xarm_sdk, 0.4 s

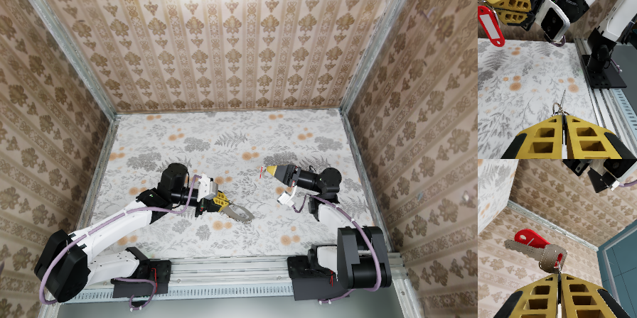R 261 -144 254, 32 94 7, -51 11 85, 2. L 171 4 204, -6 -94 -32, -99 3 10, 2. Camera -148 -39 973, 53 -1 -85, -3 -100 -1
right.set_servo_cartesian([260.6, -144.3, 254.1, 85.5, 31.2, 158.9])
right.set_gripper_position(17)
left.set_servo_cartesian([170.5, 4.4, 203.9, 162.8, -70.2, -75.6])
left.set_gripper_position(20)

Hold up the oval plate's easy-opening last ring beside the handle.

right.set_servo_cartesian([211.7, -106.4, 253.5, 87.4, 26.0, 173.7])
right.set_gripper_position(0)
left.set_servo_cartesian([150.3, 6.4, 228.8, 170.4, -79.3, -93.7])
left.set_gripper_position(0)
